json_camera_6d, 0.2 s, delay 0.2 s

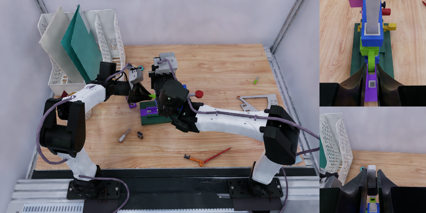R -3 -139 784, -13 -89 44, 99 -11 7, 12. L -45 -45 941, 96 5 28, 11 83 -54, 10. Camera 920, -1 -53 -85
{"right": {"position": [-0.003, -0.139, 0.784], "rotation": [0.019, -0.445, -0.895, 0.992, -0.107, 0.074], "gripper": 0.012}, "left": {"position": [-0.045, -0.045, 0.941], "rotation": [0.258, -0.550, -0.794, 0.113, 0.834, -0.541], "gripper": 0.010}}

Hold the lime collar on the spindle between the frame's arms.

{"right": {"position": [-0.005, -0.137, 0.790], "rotation": [0.008, -0.449, -0.893, 0.992, -0.108, 0.063], "gripper": 0.000}, "left": {"position": [-0.045, -0.045, 0.941], "rotation": [0.259, -0.550, -0.794, 0.113, 0.834, -0.541], "gripper": 0.000}}
